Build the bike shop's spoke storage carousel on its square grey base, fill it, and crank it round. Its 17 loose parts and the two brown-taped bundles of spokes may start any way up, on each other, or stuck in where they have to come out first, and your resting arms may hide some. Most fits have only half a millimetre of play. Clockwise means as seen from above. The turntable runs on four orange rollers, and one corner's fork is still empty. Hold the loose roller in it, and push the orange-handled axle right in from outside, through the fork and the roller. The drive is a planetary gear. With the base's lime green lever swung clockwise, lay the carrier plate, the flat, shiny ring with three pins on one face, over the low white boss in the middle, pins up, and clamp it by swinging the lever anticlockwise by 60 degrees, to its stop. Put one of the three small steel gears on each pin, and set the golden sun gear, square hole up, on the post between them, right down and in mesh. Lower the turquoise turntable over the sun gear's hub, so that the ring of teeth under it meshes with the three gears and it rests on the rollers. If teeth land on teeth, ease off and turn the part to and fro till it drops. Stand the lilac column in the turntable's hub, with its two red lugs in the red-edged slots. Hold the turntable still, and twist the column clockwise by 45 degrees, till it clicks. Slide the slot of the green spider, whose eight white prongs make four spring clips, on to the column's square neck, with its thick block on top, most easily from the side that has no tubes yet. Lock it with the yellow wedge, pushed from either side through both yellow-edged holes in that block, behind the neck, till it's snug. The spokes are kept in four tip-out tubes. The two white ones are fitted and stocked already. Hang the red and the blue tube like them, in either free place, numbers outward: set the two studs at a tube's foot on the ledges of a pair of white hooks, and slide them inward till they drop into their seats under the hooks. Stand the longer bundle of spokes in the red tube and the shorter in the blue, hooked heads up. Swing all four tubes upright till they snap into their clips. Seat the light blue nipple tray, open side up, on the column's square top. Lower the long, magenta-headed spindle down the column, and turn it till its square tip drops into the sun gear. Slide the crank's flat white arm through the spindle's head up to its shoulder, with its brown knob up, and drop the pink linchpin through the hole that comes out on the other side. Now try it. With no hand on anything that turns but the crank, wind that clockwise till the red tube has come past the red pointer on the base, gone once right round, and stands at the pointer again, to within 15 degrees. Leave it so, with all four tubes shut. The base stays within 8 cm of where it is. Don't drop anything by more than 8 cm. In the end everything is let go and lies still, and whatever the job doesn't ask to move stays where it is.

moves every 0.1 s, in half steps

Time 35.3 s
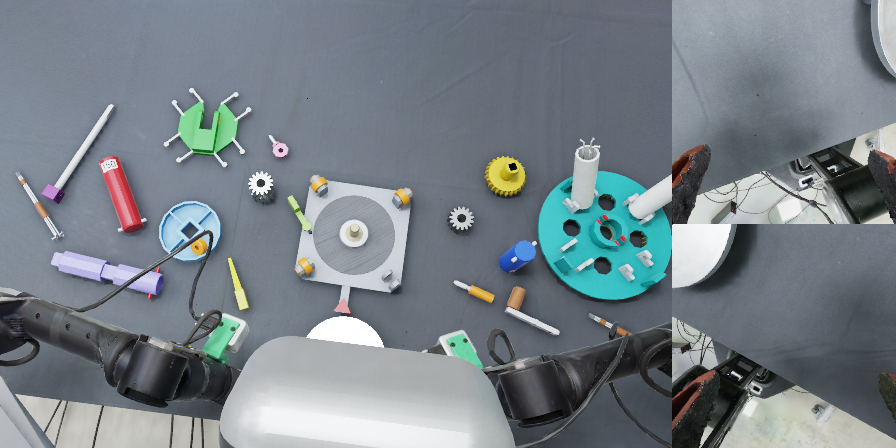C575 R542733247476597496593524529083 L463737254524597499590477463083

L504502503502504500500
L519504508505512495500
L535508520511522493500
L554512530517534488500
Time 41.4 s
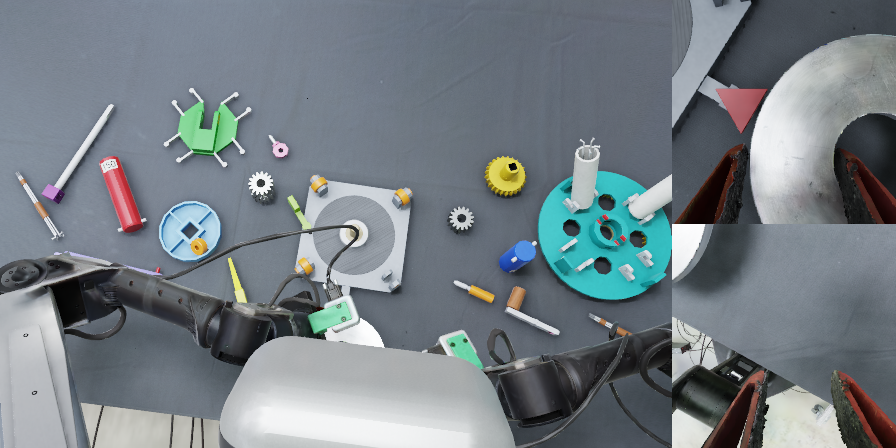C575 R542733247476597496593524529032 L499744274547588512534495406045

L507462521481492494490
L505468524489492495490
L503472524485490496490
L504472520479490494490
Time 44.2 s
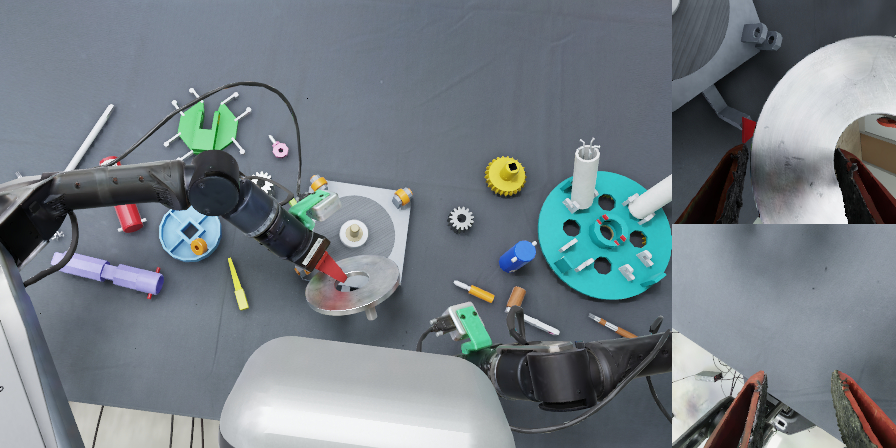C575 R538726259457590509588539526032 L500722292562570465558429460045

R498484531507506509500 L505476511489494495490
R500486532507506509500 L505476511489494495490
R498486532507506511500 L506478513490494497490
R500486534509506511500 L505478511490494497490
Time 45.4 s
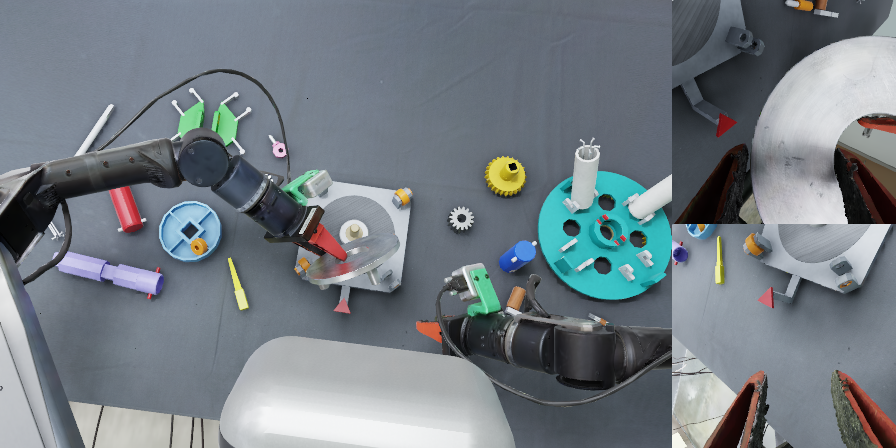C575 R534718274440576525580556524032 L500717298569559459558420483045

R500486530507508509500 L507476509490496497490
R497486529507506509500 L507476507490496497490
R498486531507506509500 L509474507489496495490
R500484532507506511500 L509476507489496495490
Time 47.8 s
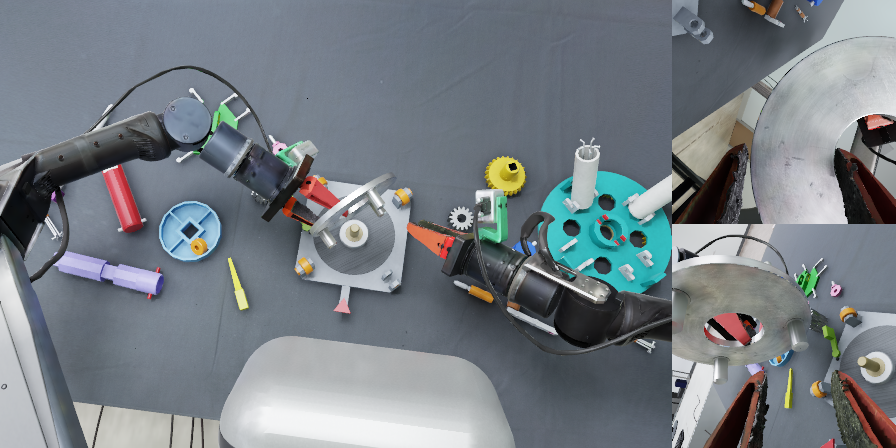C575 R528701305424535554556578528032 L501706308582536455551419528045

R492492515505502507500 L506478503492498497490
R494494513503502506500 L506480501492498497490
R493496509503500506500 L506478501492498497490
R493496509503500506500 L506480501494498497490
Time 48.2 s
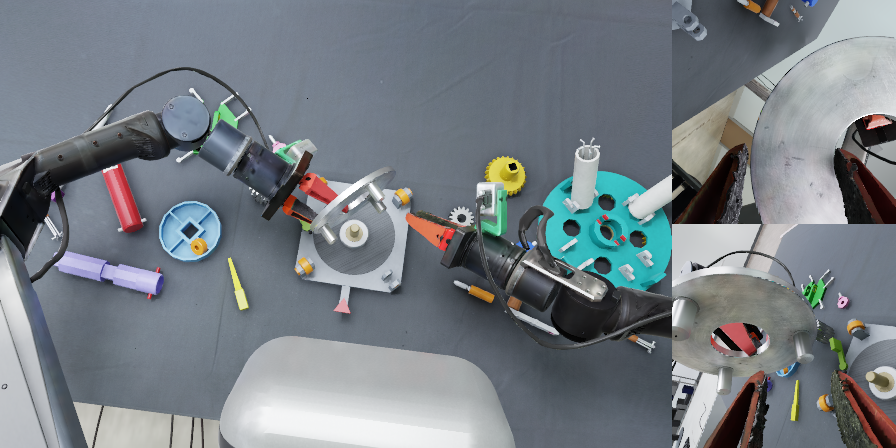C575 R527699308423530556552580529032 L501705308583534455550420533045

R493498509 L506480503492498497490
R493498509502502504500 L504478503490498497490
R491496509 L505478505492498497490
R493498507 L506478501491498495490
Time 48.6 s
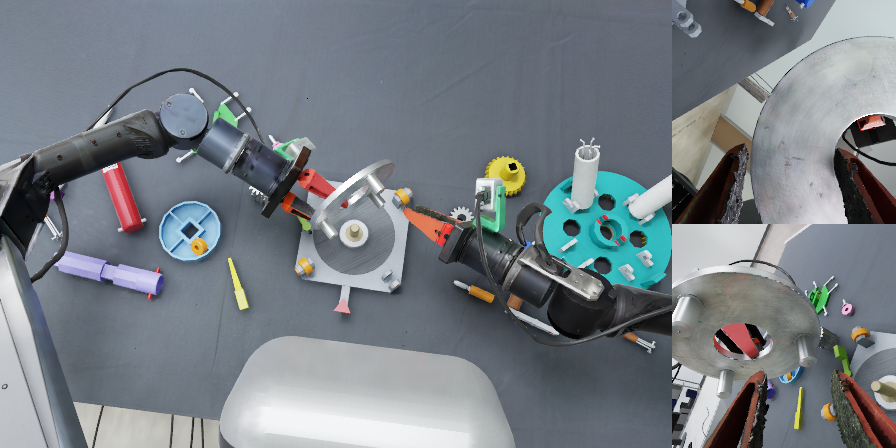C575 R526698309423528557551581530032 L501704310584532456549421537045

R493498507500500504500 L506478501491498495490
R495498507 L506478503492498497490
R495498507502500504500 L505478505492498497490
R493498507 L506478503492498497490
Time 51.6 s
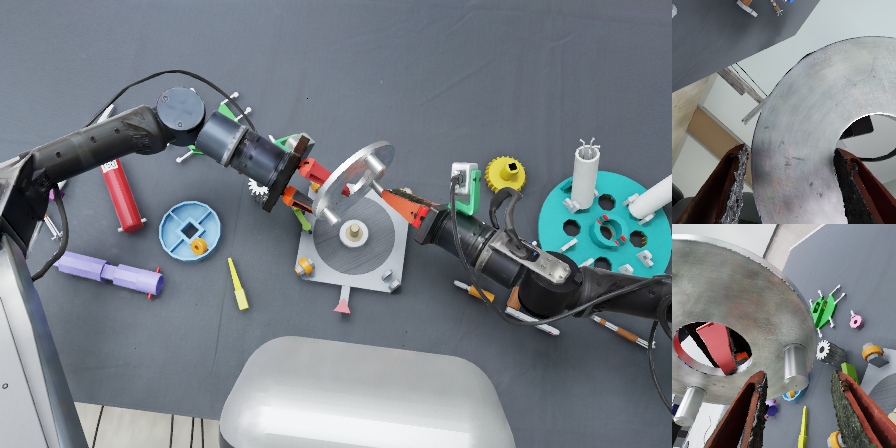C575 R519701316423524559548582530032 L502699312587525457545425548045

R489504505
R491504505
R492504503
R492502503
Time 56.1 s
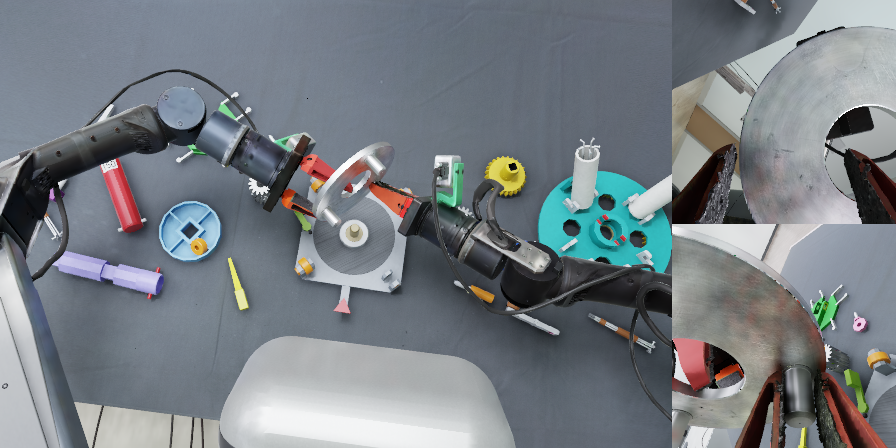C575 R514703320422524558548582531014 L503698312587524456545425548057

L489498505
L489498507
L487498508
L487498510
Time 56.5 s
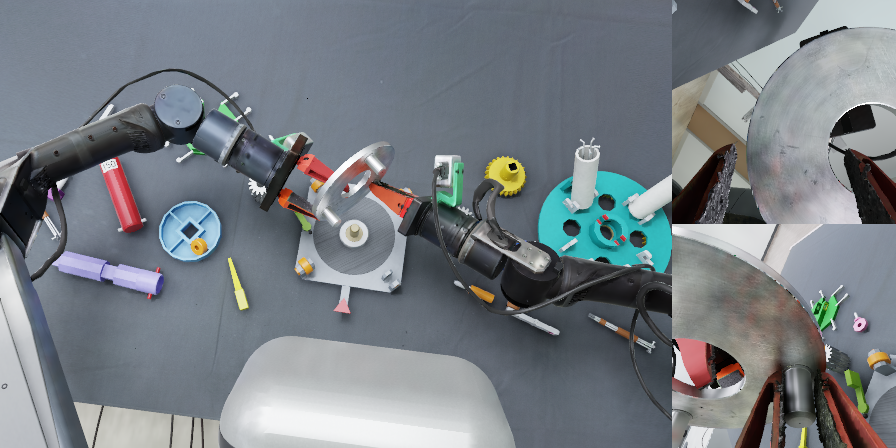C575 R514703320422524558548582531014 L501699312586524456546425548057

L487496510
L487496510
L487496508
L487496510
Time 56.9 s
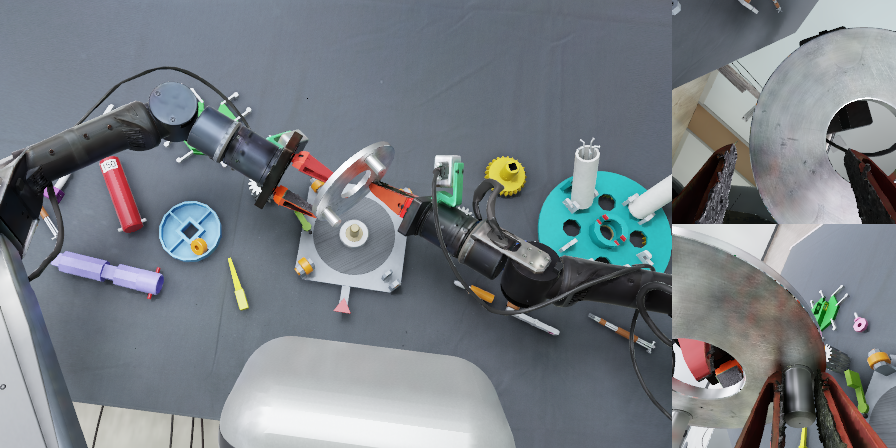C575 R514703320422524558548582531014 L499698313586524456546425548057

L487496510
L487494510
L489496507
L491498507
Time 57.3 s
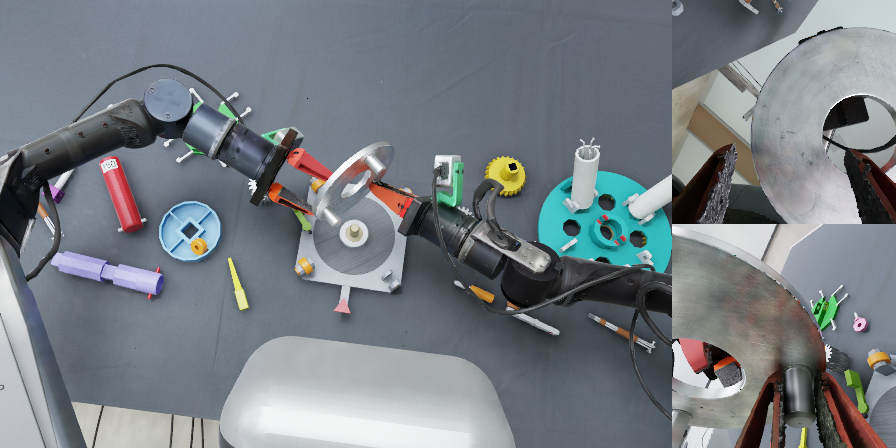C575 R514703320422524558548582531014 L498698314586524456546425548057

L495498505
L497498504
L497498504
L497498504
L496498502
hold
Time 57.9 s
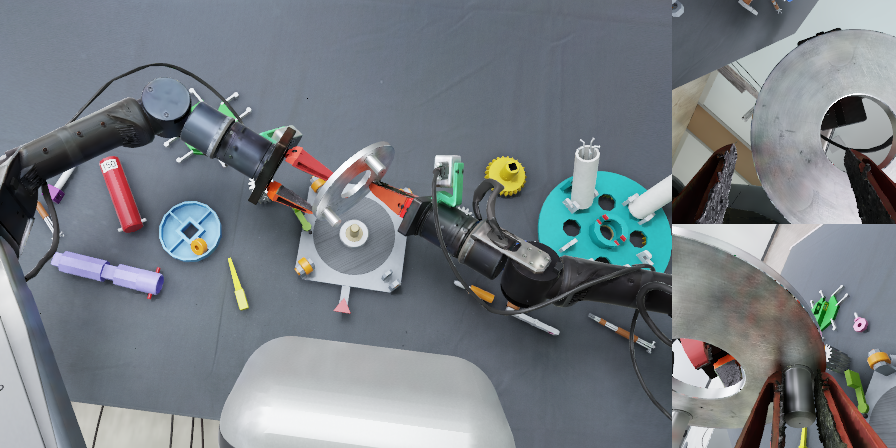C575 R514703320422524558548582531014 L498698314587524456545425548057

hold
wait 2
R500504498498502498490 L492492501
R500506498494502497490 L484484502
R502508498491502495490 L476478503
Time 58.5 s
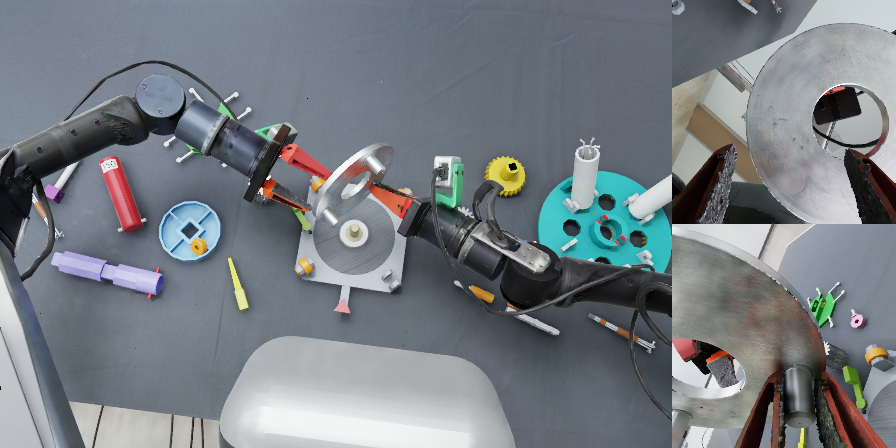C575 R514704319423526558549582529014 L496696314587524456545425548057

R504508502493502493490 L476476503
R502508500493500495490 L478476501
R502508500493500495490 L480478498
R502508500493500495490 L478478499
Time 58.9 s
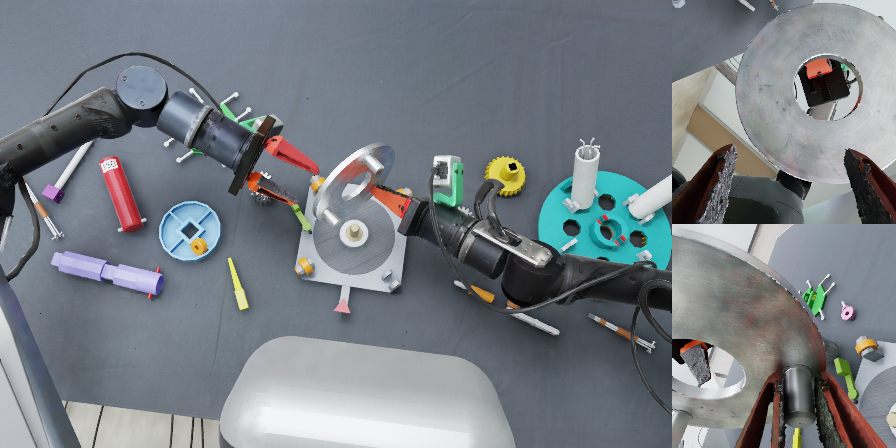C575 R515705319424532557553582524014 L491692316587524457545425548057

R500506500491502495490 L478478499
R500506498491502495490 L480478498
R498506498493500495490 L480478498
R496506497493498495490 L480478498
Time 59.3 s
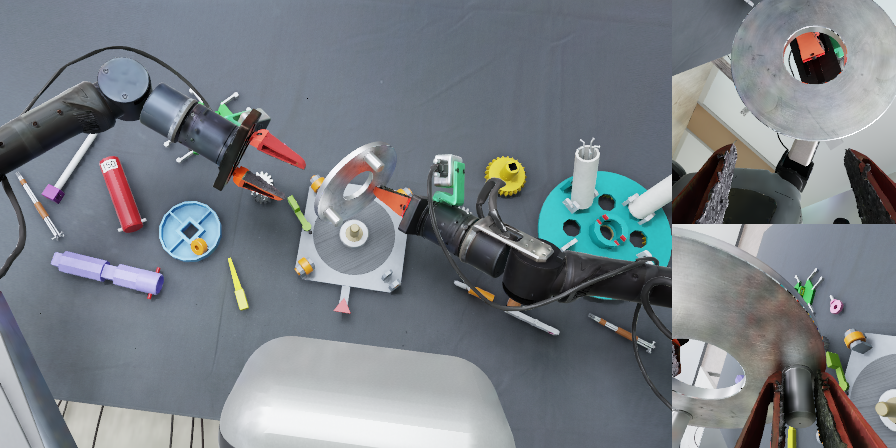C575 R516707319426537556555581519014 L487688316587524457545425548057

R496508497493500495490 L478478501
R496508497493500495490 L478478501
R493508495493500495490 L478478501
R494506497493500495490 L478478501
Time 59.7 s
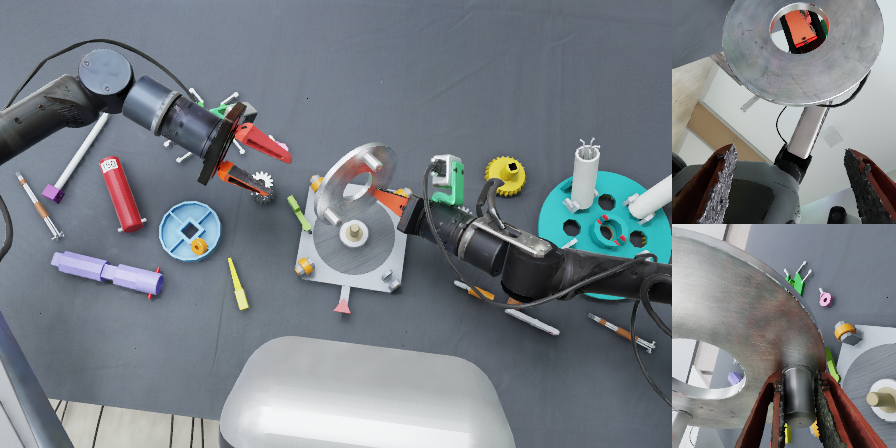C575 R516709319428543555559579515014 L483683316587524456545425548057

R494504497493498495490 L478478501
R496504497493498495490 L478478501
R496506498493500495490 L478478503
R496508498491500495490 L478478503
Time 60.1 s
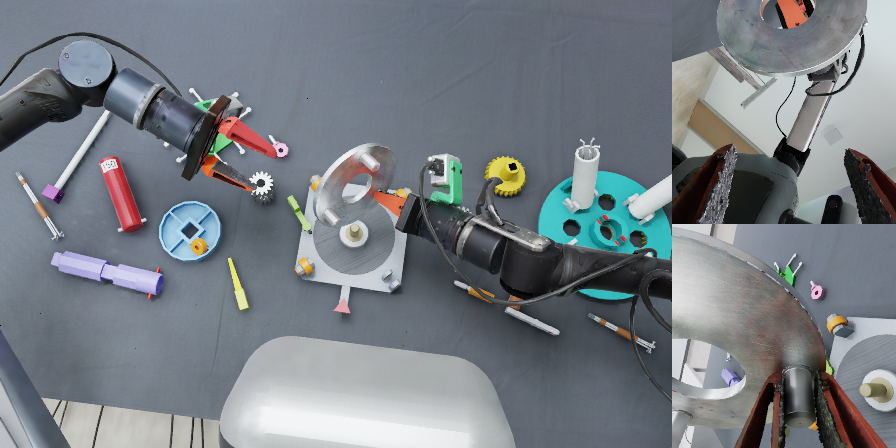C575 R517710318430548553562578510014 L478679316586524456545425547057

R496508497491498495490 L478478503
R496506498493500495490 L476478505
R498508500493500495490 L476480505
R496508498493500495490 L476480505
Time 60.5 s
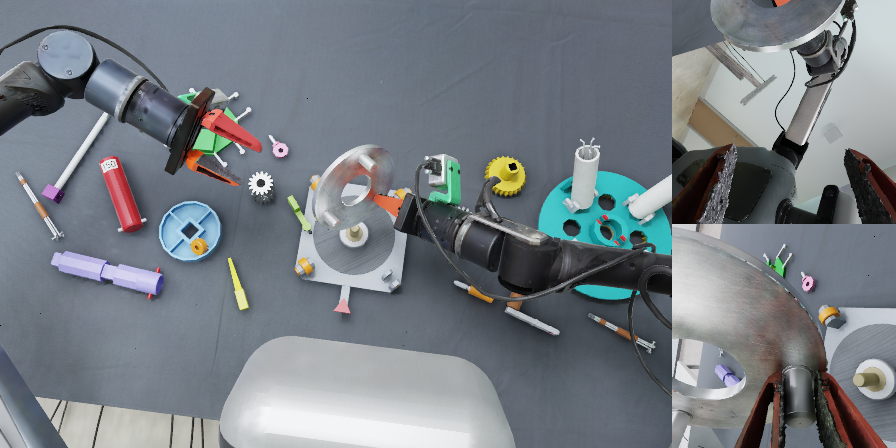C575 R517711317432554550565576506014 L474675317586524456545425547057

R496508498493500495490 L478480505
R498508500493500495490 L478478505
R498508500493500495490 L478478505
R498508500493500495490 L476478505
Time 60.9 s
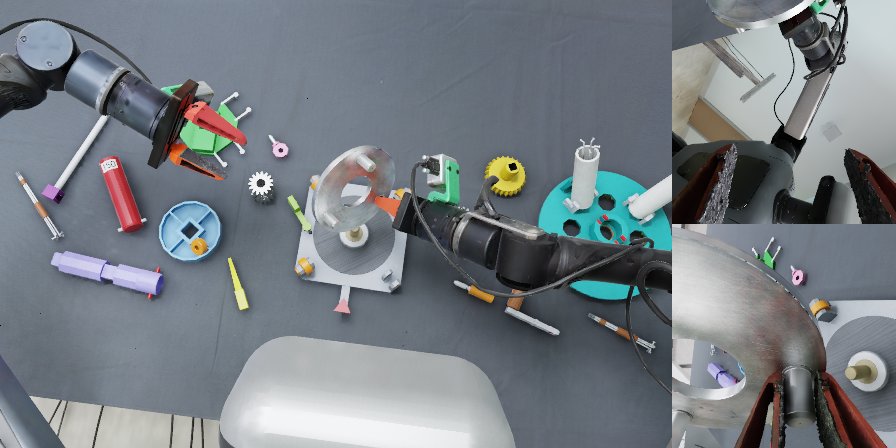C575 R517713317434558548567574502014 L470671317586524456545425547057

R496506498491500495490 L476478505
R496506498491500495490 L476478505
R496506500493500495490 L478478505
R496508500493498495490 L478478505
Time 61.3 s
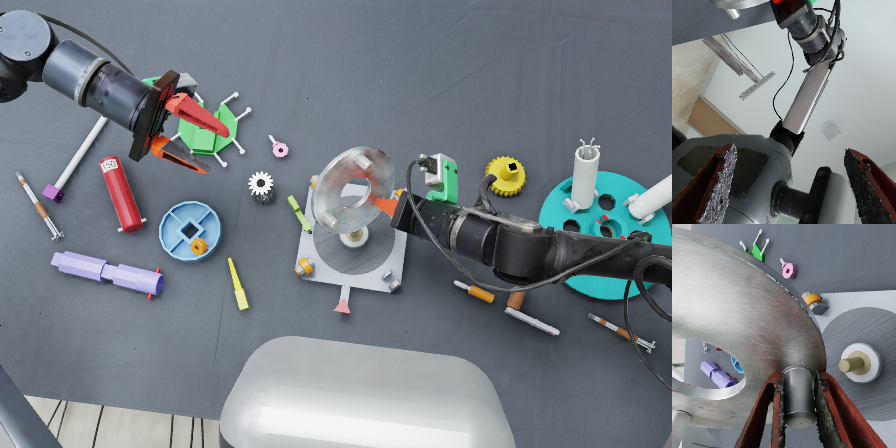C575 R517714317436562545569572498014 L466667318586524456545425547057

R498508500493498495490 L478480505
R498508500493500495490 L478480505
R498508498493500493490 L478480503
R496508498493500493490 L476478503
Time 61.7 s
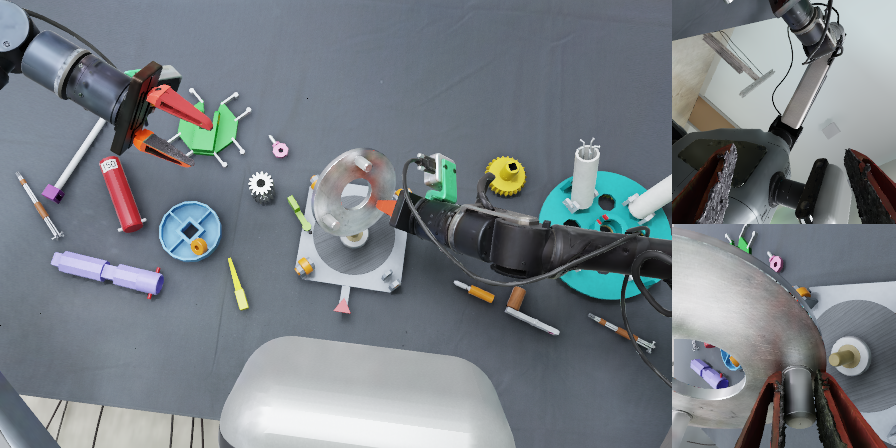C575 R518716316440568542573568494014 L462663318586524456545425547057

R496506498493500495490 L476478505
R496506498491500495490 L476478505
R498508500491500495490 L478478505
R496508500493500495490 L478478505
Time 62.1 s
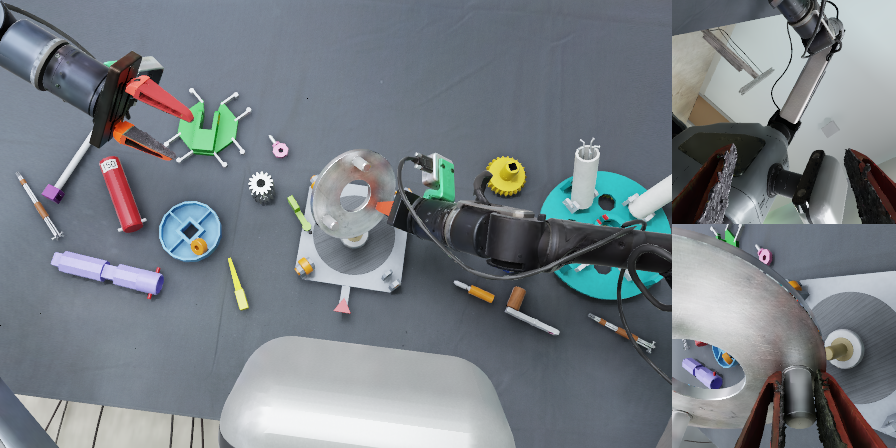C575 R518717316442572539575565490014 L457658319586524456545425547057

R496508498493500495490 L478480505
R496510498491498495490 L478480505
R498510498491498493490 L478478505
R498510498491500493490 L478478505
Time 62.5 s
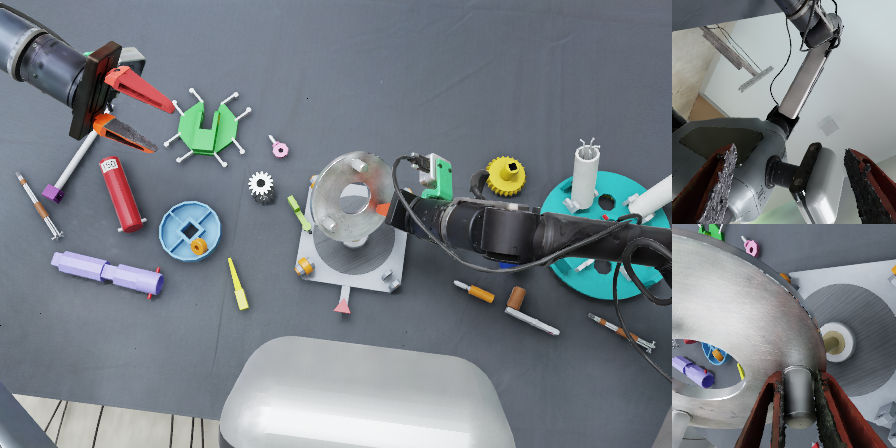C575 R519719315445576535578562487014 L453654319586524456545425548057

R498510498491500493490 L478478505
R496510497489500493490 L478478503
R498510498489500493490 L478478503
R500516496482500488490 L486486504
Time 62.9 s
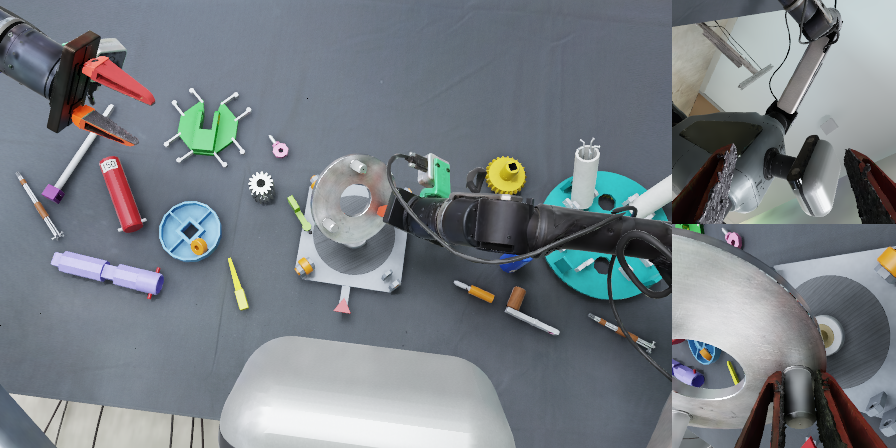C575 R519721314450581529581556481014 L449650320586524456545425547057

R501524494476502483490 L494496503
R499528494471502479490
R495526493471500479490
R493526493472500481490
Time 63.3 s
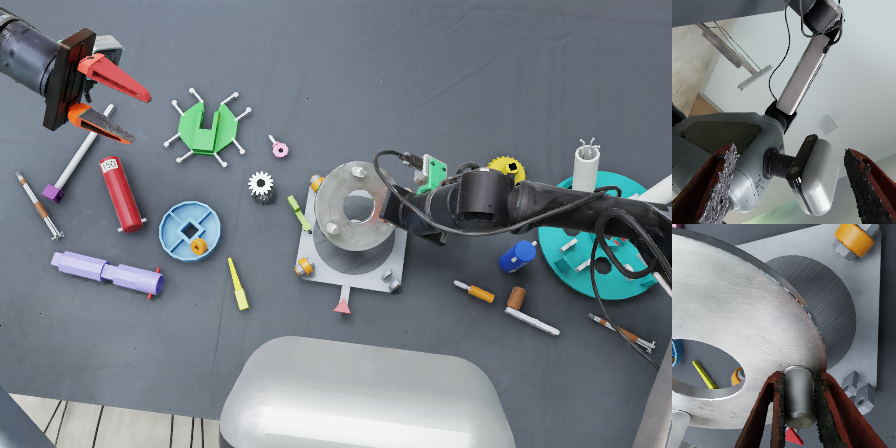C575 R521727313463592513587540470014 L449650320587524456545424548057

R493524491474500483490
R493516493482500488490
R495514493483500490490
R497518490480500488490
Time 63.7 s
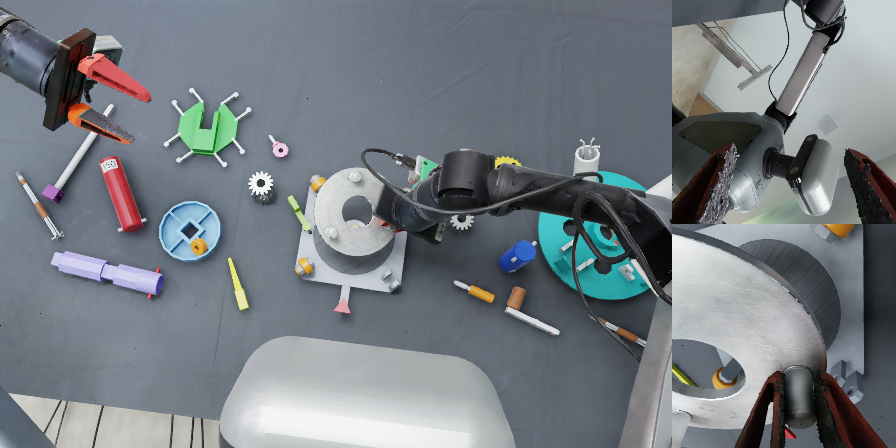C575 R522730312471596502590528465014 L449650320587524456545425548057

R499520492480500486490
R495518491480500488490
R494518487481500490490
R494518487483500490490
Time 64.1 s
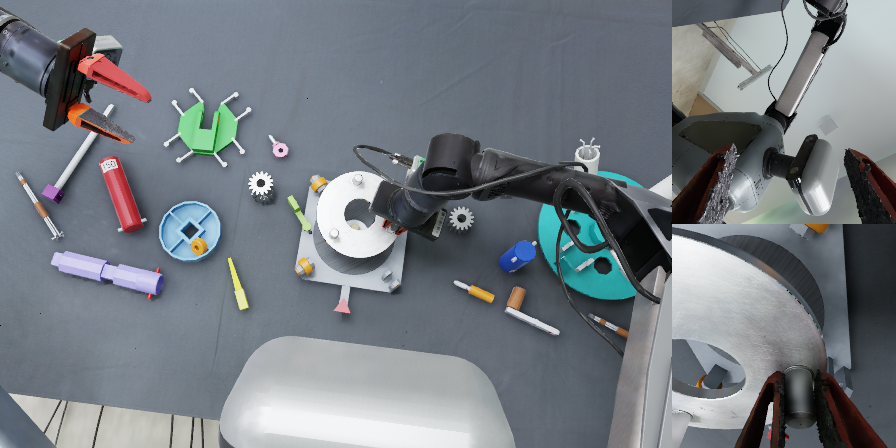C575 R523733312479598492591516461014 L449650320587524456545425548057

R496516486483500490490
R495512489487498494490
R493512489490498497490
R495512489490498497490
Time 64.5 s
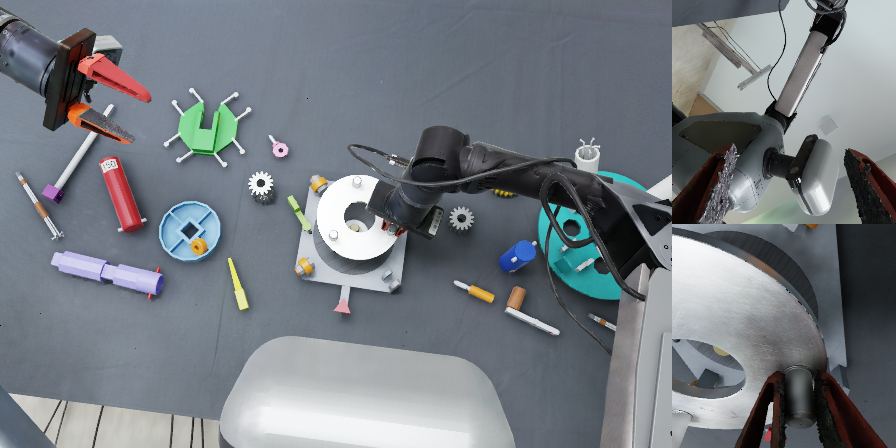C575 R522735312483598487591510460014 L449650320587524456545425548057

R496514486487500495490
R496512486487500495490
R494512487489498495490
R494510487489498495490
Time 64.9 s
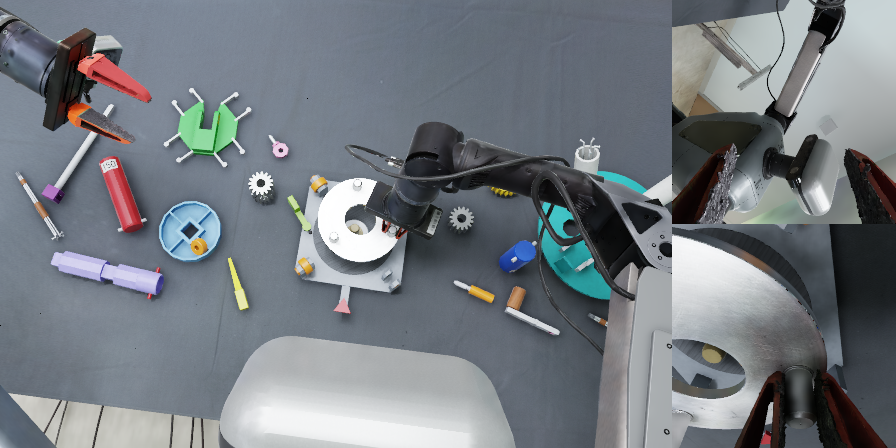C575 R523737311487598482591505459014 L449650320587524456545425548057

R494512487487498495490
R494512487487498495490
R494512487489500495490
R494508487492500499490
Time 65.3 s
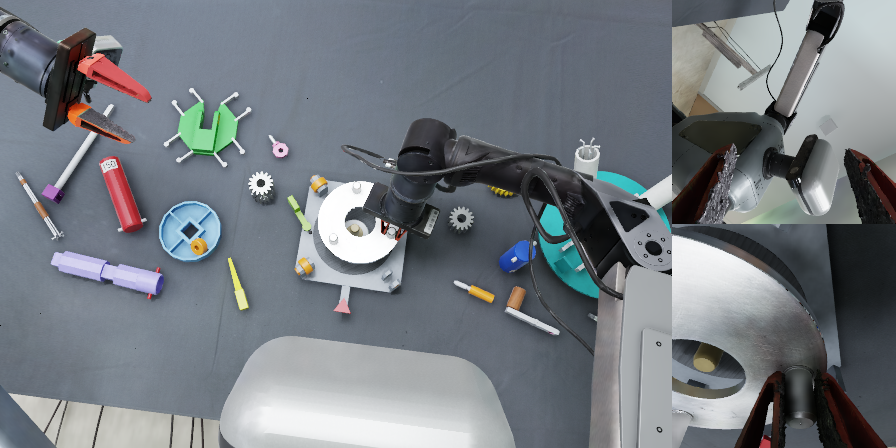C575 R522738311489597479591501459014 L449650320587524456545425548057

R492506487492498501490
R493508489494498501490
R491510489
R493508489
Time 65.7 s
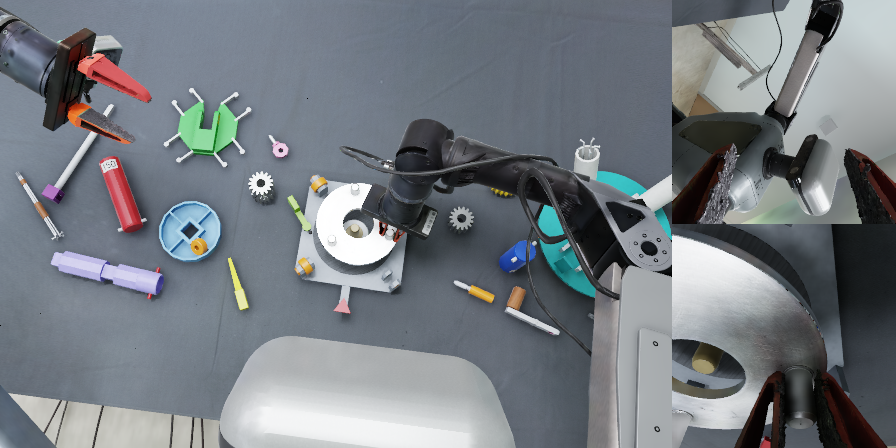C575 R522739310489597478591501459014 L449650320587524456545425548057

R495506491
R497504492
R497502492
R497502492
R497502492
R497502492
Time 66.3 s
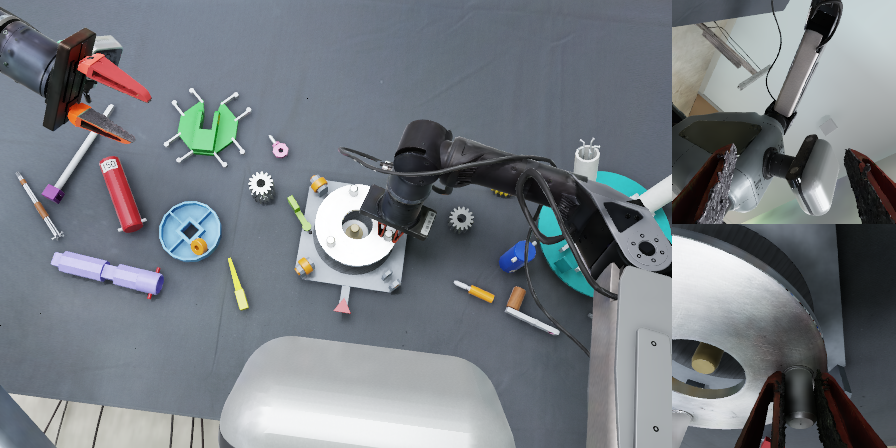C575 R521739310489597477591500460014 L449650320587524456545425548057

R499502492
R500500496
hold
hold
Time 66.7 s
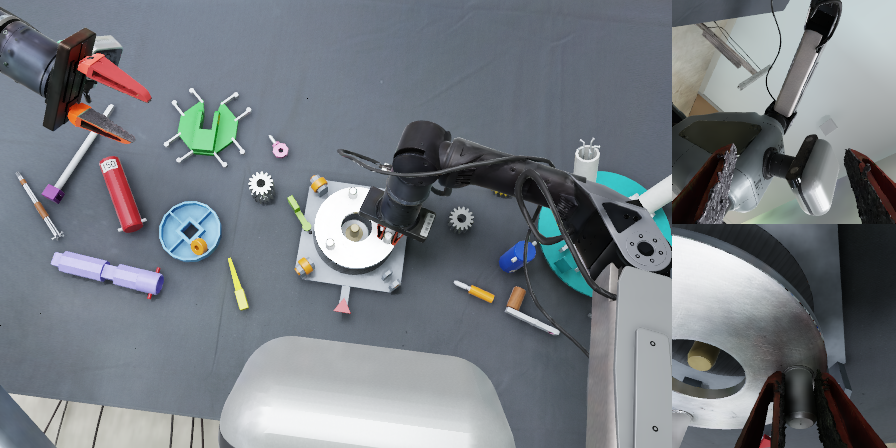C575 R521740309489596476592500460014 L449650320587524456545425548057

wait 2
R500504500
R500506500
R498508500
R498510500
R498508500
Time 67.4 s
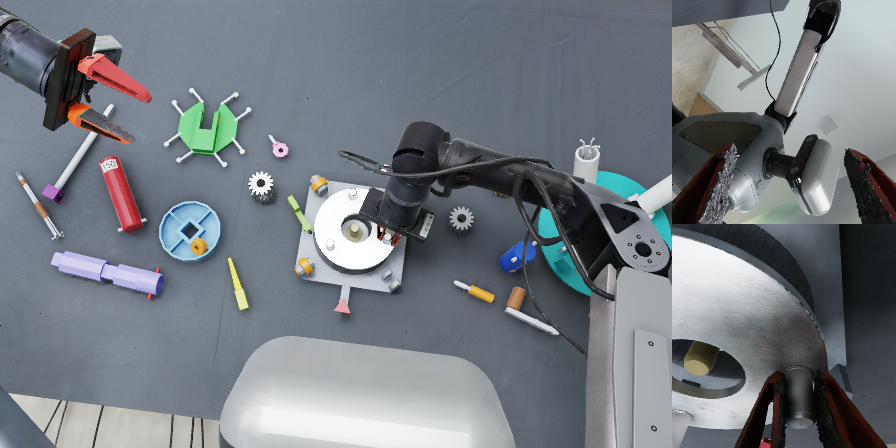C575 R521741309489596475592500460014 L449650320587524456545425548057

R498508500502500498490
R498508502
R498510502
R498510500
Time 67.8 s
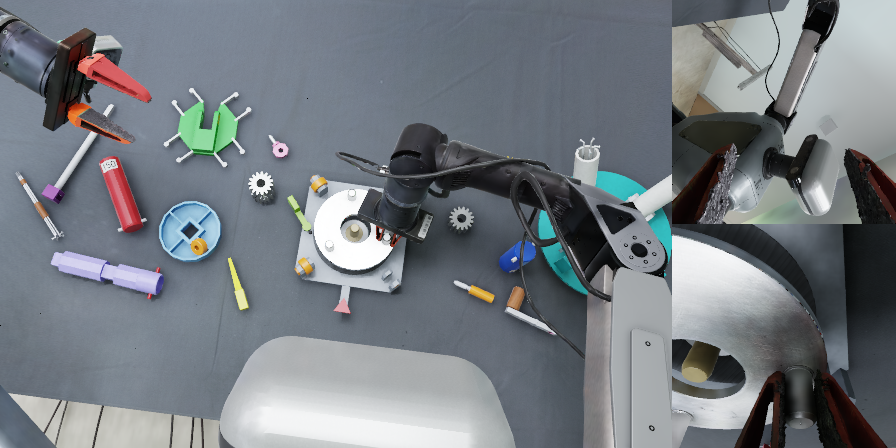C575 R521742309490597476592499460014 L449650320587524456545425548057

R498508500
R498508500
R498510502
R498512502
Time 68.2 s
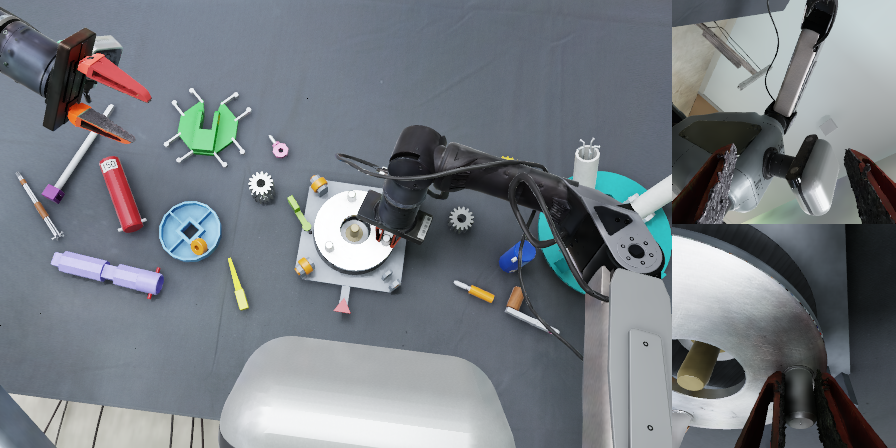C575 R521743309490597476592499460014 L449650320587524456545425548057

R498510502502500498490
R498508502
R496506500
R498508500
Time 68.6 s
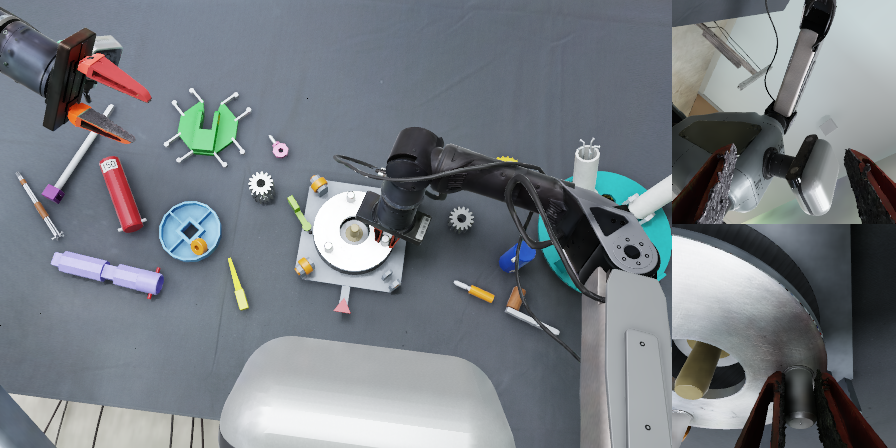C575 R521744309491597476592499460014 L449650320587524456545425548057

R498510502
R500512502
R498508500
R498508500
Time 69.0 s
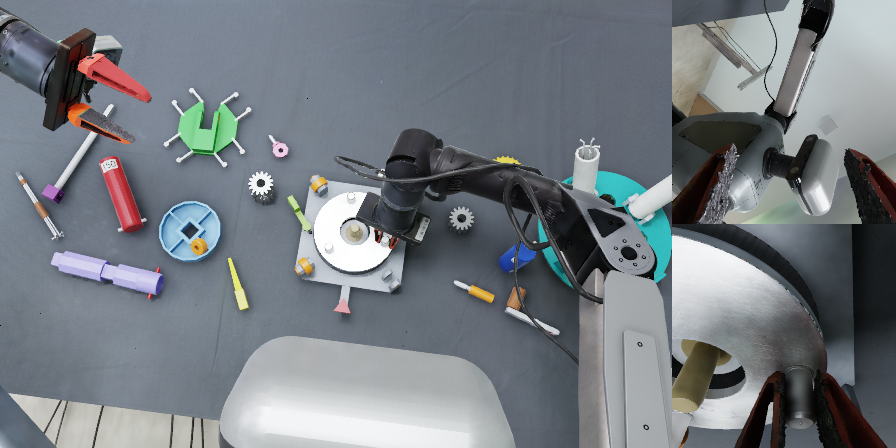C575 R521746309491597476591498460014 L449650320587524456545425548057

R498508502
R498510502
R496510502502500498490
R496508500
